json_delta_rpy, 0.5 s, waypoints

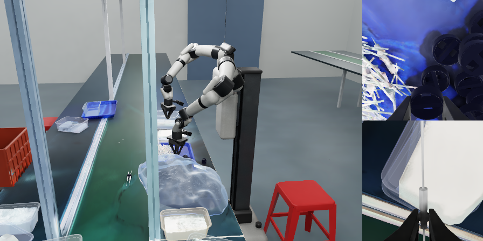R 328 -198 126, 4 -4 -100, -40 92 -5, 8. L 304 192 54, 2 -1 -100, -70 71 -2, 23. Camera 449 1797 833, -10 -93 -34, -99 10 0

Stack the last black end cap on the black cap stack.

{"right": {"position": {"x": 7.2, "y": -59.7, "z": 5.8}, "rotation": {"roll": 1.4, "pitch": 1.0, "yaw": -14.7}, "grip": 0.02}, "left": {"position": {"x": -41.4, "y": 13.5, "z": 28.3}, "rotation": {"roll": 0.3, "pitch": 0.8, "yaw": 0.2}, "grip": 0.20}}
